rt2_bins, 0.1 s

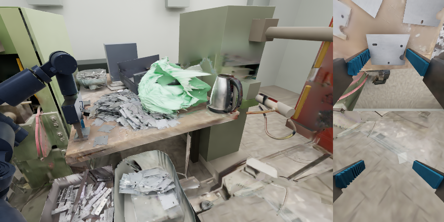R 638 -430 -474, 74 -4 -68, -3 -100 2, 92. L 409 679 33, -1 0 -100, -61 -79 1, 67. Base. Head 34 28. Camera 130 37 443, 73 49 -48, 55 -84 -1

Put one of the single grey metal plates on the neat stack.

0 128 128 128 128 128 128 3 128 129 128 128 128 128 99 128 128 128 128 128
